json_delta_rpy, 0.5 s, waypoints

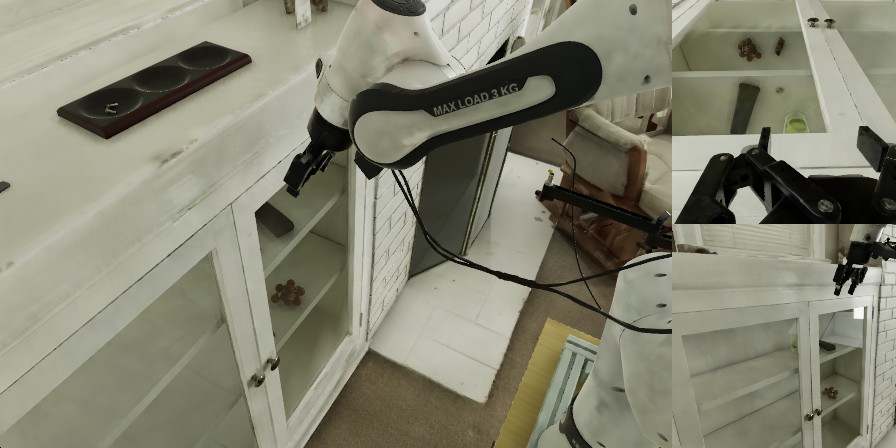R 551 -30 586, 41 2 -91, -4 100 0, 75. Camera 144 496 1088, 41 -62 -67, -83 -55 0

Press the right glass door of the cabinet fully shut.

{"done": true}
